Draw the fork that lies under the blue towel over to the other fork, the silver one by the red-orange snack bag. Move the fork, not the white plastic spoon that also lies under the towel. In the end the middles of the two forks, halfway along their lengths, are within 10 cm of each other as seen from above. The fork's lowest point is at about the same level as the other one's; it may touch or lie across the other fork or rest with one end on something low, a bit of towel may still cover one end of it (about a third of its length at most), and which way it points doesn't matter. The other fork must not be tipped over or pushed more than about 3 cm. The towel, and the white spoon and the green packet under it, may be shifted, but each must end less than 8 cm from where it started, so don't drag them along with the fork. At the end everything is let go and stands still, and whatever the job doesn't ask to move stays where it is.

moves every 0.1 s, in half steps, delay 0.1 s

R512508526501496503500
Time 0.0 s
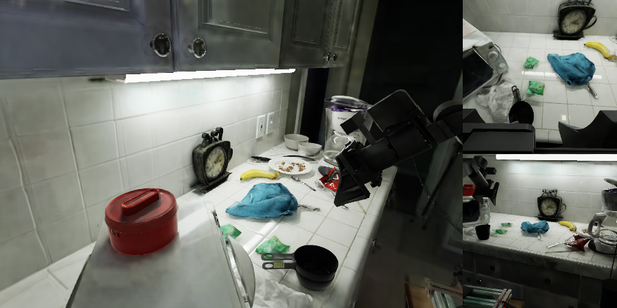C521 R562575381440569541556500583073

R524514553503492507500
R538528568502488504490
R538546564498482499490
R527552555498478499500
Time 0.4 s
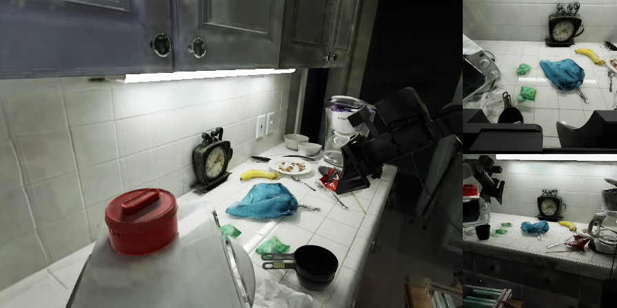C521 R567573391437563545558500582062

R523556554497476501496
R522560556496474500492
R519562557496476500500
R513570562494476501496
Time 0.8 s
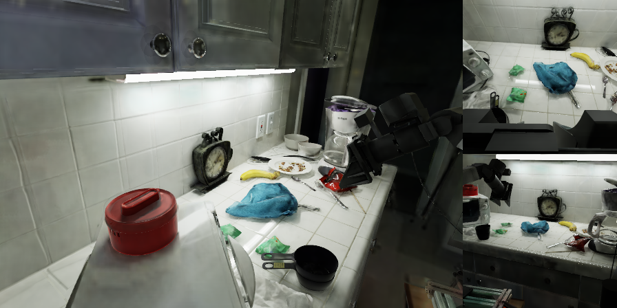C521 R573575402432559544553499585055

R514576565493476500492
R516576562493478500500
R515576563492478502496
R512576564493478503493
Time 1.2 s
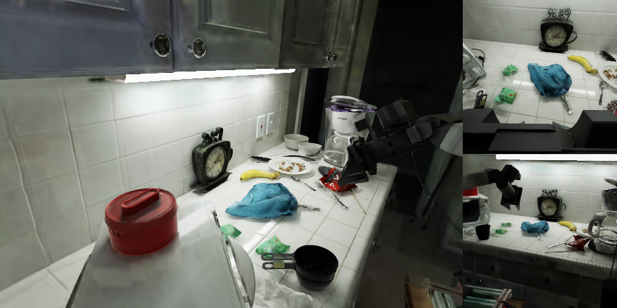C521 R576580414428556540547498588047

R512574564493478503500
R509572565495478504496
R509564569497480508493
R507552568502480508500
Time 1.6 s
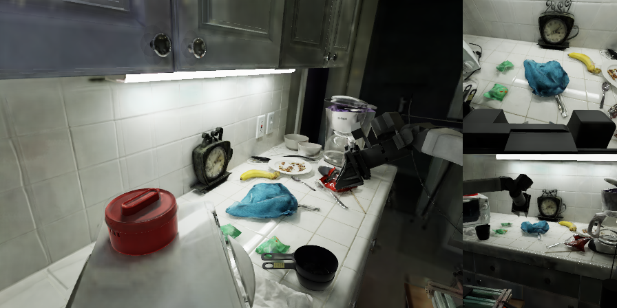C521 R579590425424555534541501591035

R504552569504482509496
R499556570504482509492
R499558566501482510500
R491568563499482509500
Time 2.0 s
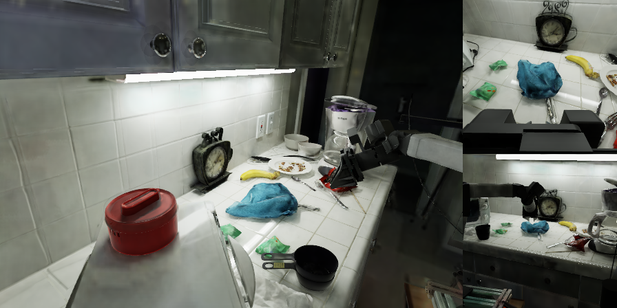C521 R580596436419551530535500594028

R485570559501484510500
R480570551502484508500
R485556531499488506500
R483550520497492505500
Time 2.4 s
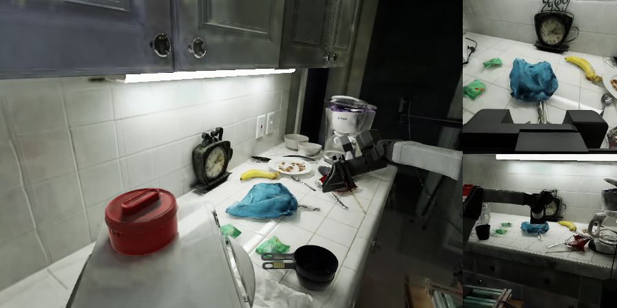C521 R578604445415547525528499596029

R479544515498494503500
R476548509494496501500
R477560502488496500500
R476564497486496500500
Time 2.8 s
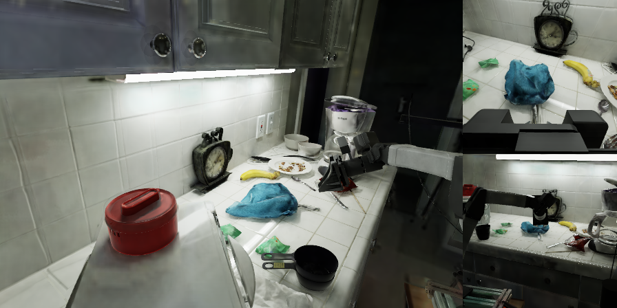C521 R576605449414544526527495596029

R477564495484498499500
R481564493484498499500
R481570488482498498500
R482574487482498496500
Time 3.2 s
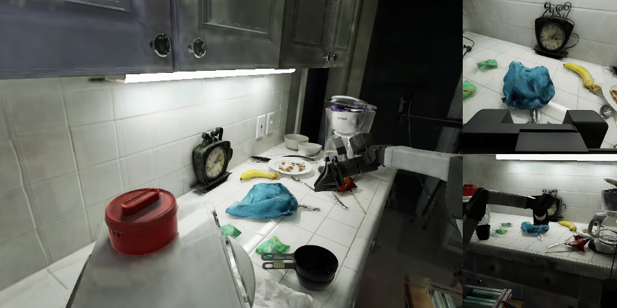C521 R573605450413542526526493596029

R485578486480500495500
R489574488482500496500
R496570491482502496500
R501568491482502496500
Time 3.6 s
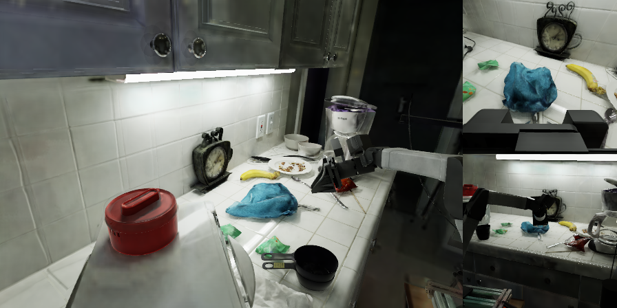C521 R571607450412541525525493597029

R501568491482502496500
R501566491483502494500
R501566491483502494500
R500556493484502495500
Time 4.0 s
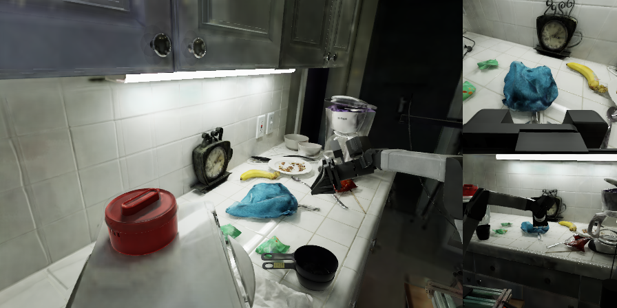C521 R571609449413542524525496597029

R500536496490500496500
R499512497
hold
R499496497
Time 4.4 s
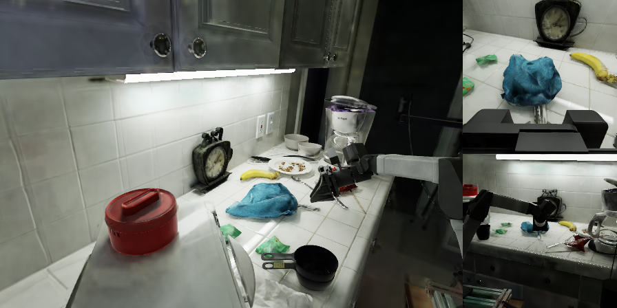C521 R571616449414545522525501597029

R499496497
hold
hold
hold
R500496500
R500496500
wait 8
R485508498500498500500
R472518496500494500500
R473518498
R474526500498494499500
R478532505
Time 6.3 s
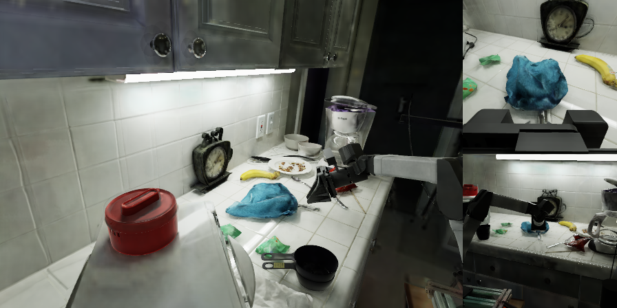C521 R567616447413545520522500598029

R479536508498496499500
R483532508
R488530509
R490530513
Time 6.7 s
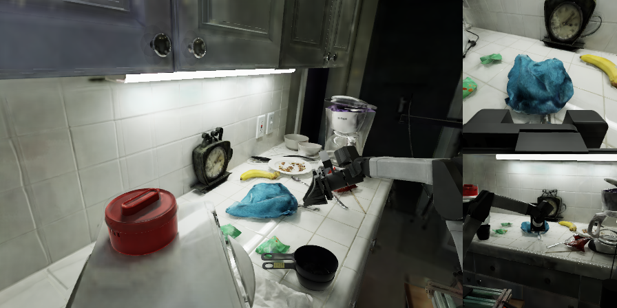C521 R564618446413545518520500598029

R488534511
R490534508496500500500
R492538505494498499500
R491540506494498499500
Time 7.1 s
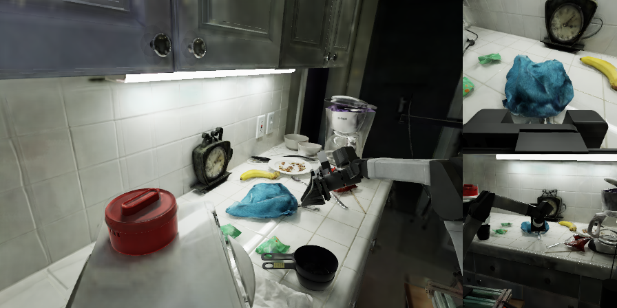C521 R563619447412545518519499598029

R493536507
R494528506
R496520507
R496516507
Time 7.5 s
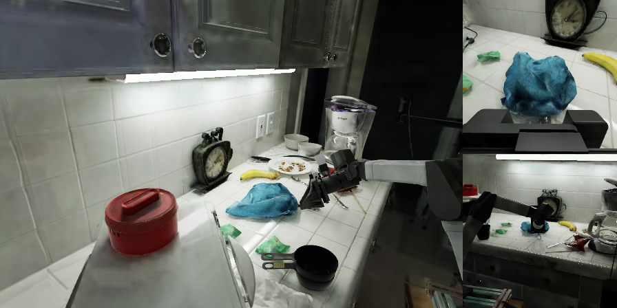C521 R562622447413546517519500598029

R496518507
R496516507
R497516505
R498516503
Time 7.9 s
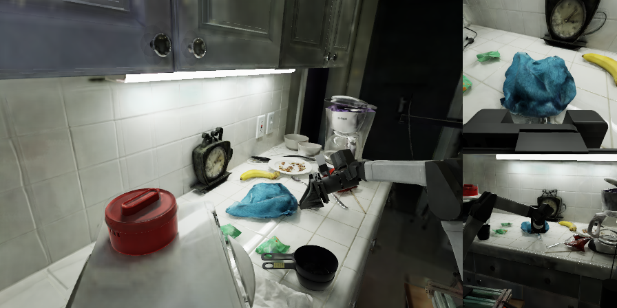C521 R562622447412545517519500598029

R498516503
R499514502
R502514501
R502514501
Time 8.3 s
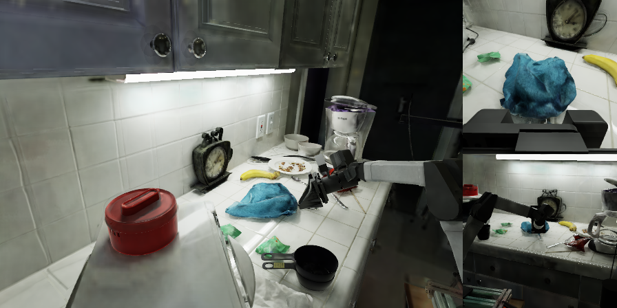C521 R561622447412544516518499598029

R502514501
R502514501
R503514499
R503514499
R503504499
R503496499501504498500
R503490499
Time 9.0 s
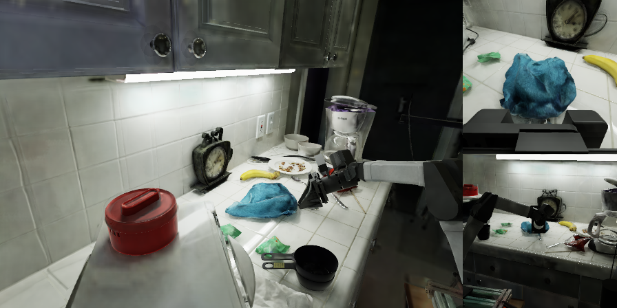C521 R561622448412544516517500598029

R504488498
R504486498
R502484497
R502480497
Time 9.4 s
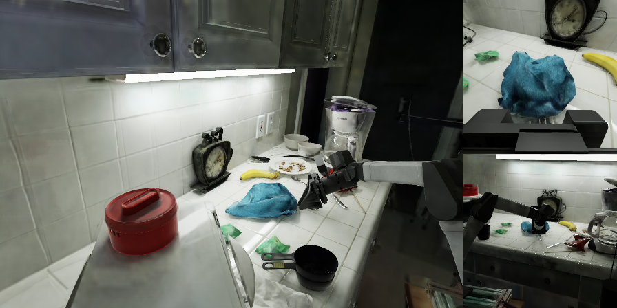C521 R561623448412545517518499598029

R502480497
R503480495
R502480497
R502480497
R502480497
R502480497
R501480498
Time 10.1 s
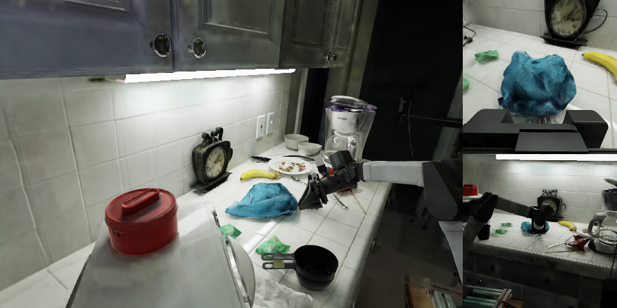C521 R562623448413546517519500598029

R501480498
R501480498
R501480498
R501484498
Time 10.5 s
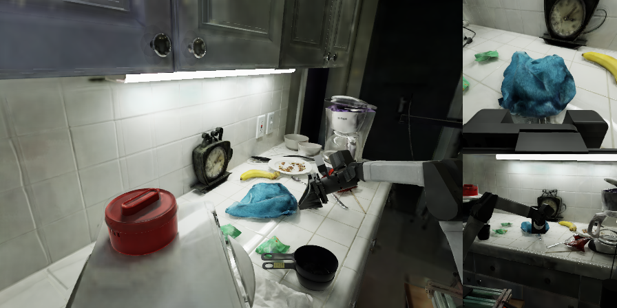C521 R562622448413545517519500598029

R501492498
hold
R501504498
hold
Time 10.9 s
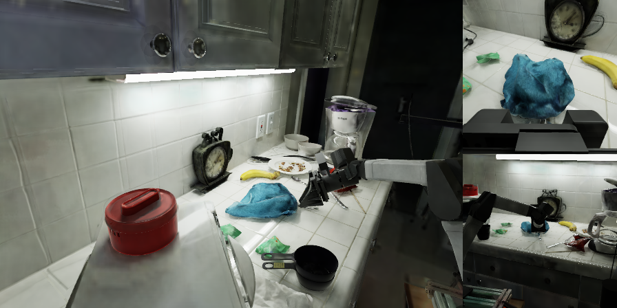C521 R562620448412545518519499598029

hold
hold
R500500500502498501507
R500502500502498501507
R497500501
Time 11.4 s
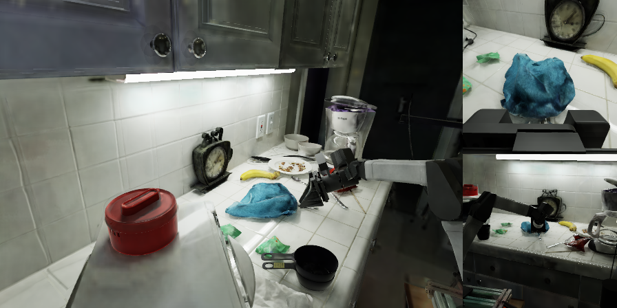C521 R562621447412545517519499598034

hold
hold
hold
hold
hold
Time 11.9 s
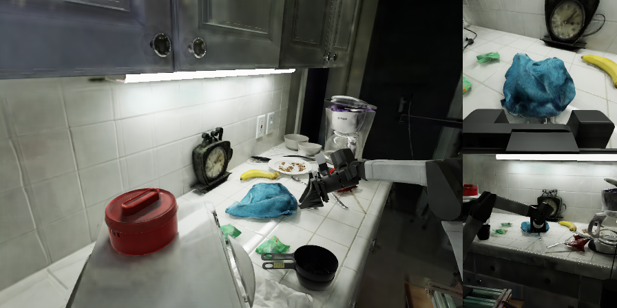C521 R562621447412545517519499598037

hold
hold
R499506502500500500500
R499512502498500499500
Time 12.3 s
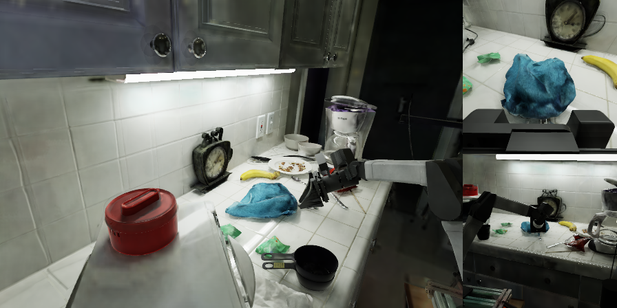C521 R561621447412544517519499598037

R502520501496500500500
R502522501
R500528500492500497500
R500534500490500496500
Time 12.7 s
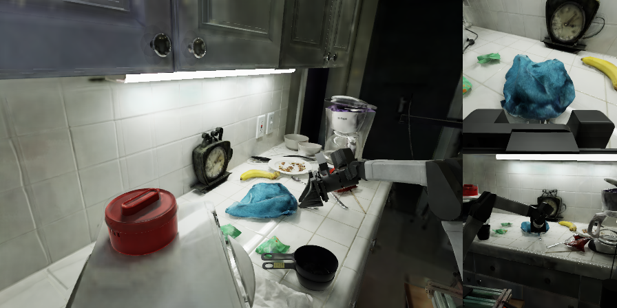C521 R561620447412544517518498598037

R500534500492500497500
R500534500492500497500
R500534500492500497500
R500534500492500497500
R500534500492502497500
R500534500492502497500
R501534498490502496500
R502532497490502496500
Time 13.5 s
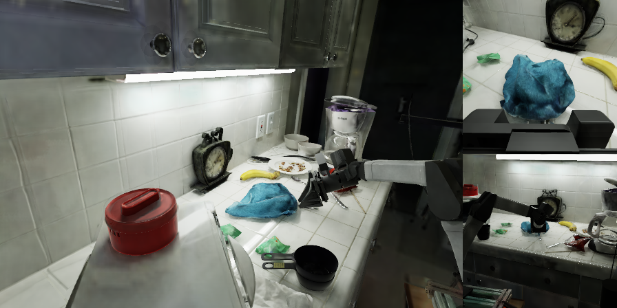C521 R561621448412544517518498598037

R502520497493502496500
R504514498
R503514499
R503514499
R503512499
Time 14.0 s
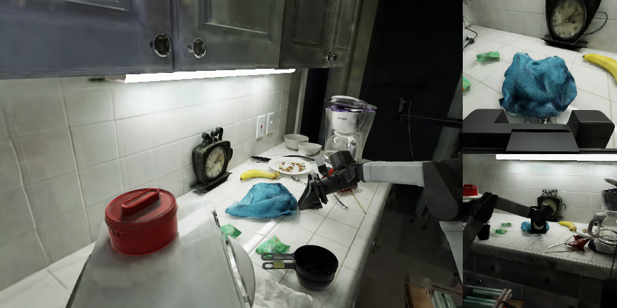C521 R561623448412544516518500598037

R503512502
R503510502
R502510504
R500496504
